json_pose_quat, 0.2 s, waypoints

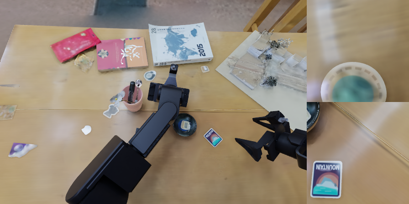R 379 -220 130, 49 42 -77, 65 -76 -1, 95. L 549 18 41, 42 -10 -90, -22 -98 0, 99. Camera 303 104 617, 35 -4 -94, -4 -100 3
{"right": {"position": [0.379, -0.220, 0.130], "rotation": [0.121, -0.883, -0.321, -0.320], "gripper": 0.095}, "left": {"position": [0.549, 0.018, 0.041], "rotation": [0.025, 0.969, -0.108, 0.219], "gripper": 0.099}}

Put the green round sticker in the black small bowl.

{"right": {"position": [0.379, -0.219, 0.129], "gripper": 0.097}, "left": {"position": [0.555, 0.019, 0.023], "rotation": [0.016, 0.973, -0.083, 0.216], "gripper": 0.100}}
